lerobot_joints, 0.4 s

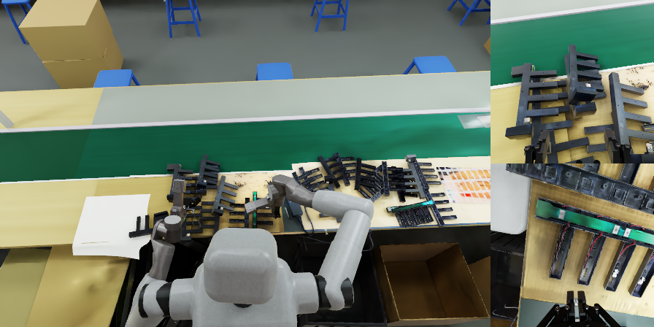R joints 80 34 -111 -84 15 36 56, 421 -150 37, 0 1 -100, 98 19 0, 4. L joints 7 26 7 -126 -38 58 20, 466 231 176, 80 -12 -59, -15 -99 -1, 70. Camera -136 -14 1333, 55 -1 -83, -4 -100 -2
{"right_j1.pos": 79.9, "right_j2.pos": 33.6, "right_j3.pos": -110.8, "right_j4.pos": -84.5, "right_j5.pos": 15.5, "right_j6.pos": 35.9, "right_j7.pos": 55.5, "right_grip.pos": 6, "left_j1.pos": 7.3, "left_j2.pos": 25.8, "left_j3.pos": 6.6, "left_j4.pos": -125.9, "left_j5.pos": -37.8, "left_j6.pos": 58.1, "left_j7.pos": 20.4, "left_grip.pos": 100}

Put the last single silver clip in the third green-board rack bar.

{"right_j1.pos": 75.6, "right_j2.pos": 26.8, "right_j3.pos": -106.1, "right_j4.pos": -78.0, "right_j5.pos": 20.0, "right_j6.pos": 45.1, "right_j7.pos": 52.3, "right_grip.pos": 0, "left_j1.pos": 7.3, "left_j2.pos": 25.8, "left_j3.pos": 6.6, "left_j4.pos": -125.9, "left_j5.pos": -37.8, "left_j6.pos": 58.1, "left_j7.pos": 20.4, "left_grip.pos": 100}
